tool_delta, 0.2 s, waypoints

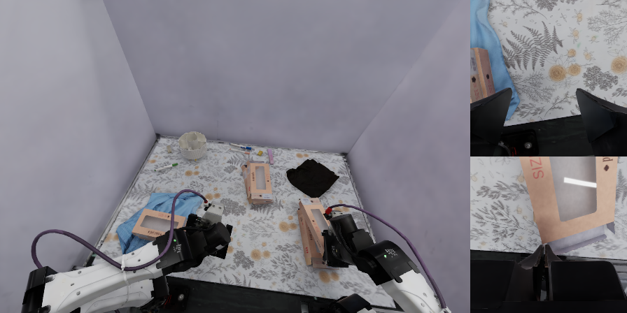R 326 680 162, 1 92 39, 100 0 -2, 2. L -65 676 215, 16 76 63, 96 2 -27, 88. Camera 805, 2 75 66, 100 -3 0

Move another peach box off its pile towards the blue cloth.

R493442496528502451498 L501500500500500500499
